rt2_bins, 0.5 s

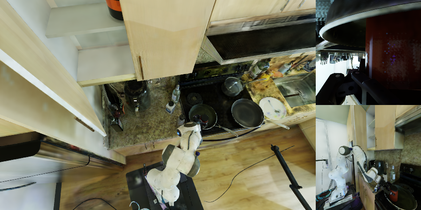R 393 -556 142, 23 -90 -38, 97 25 0, 73. Camera 54 12 1446, 42 -13 -90, -31 -95 0

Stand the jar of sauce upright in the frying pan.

0 128 127 128 128 128 128 160
